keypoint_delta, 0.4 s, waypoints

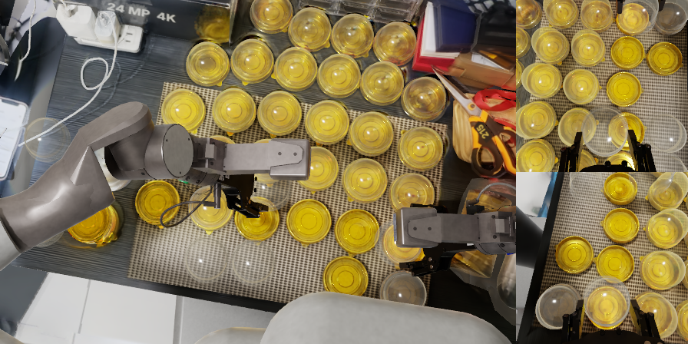R 217 1063 118, -51 86 2, 3 -1 100, 61. L 4 1037 196, 49 87 -1, -5 1 -100, 60. Camera 1116, 0 98 20, 100 0 0

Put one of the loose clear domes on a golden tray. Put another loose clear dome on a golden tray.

R512507500500500508505501498 L562532461502498502503499493
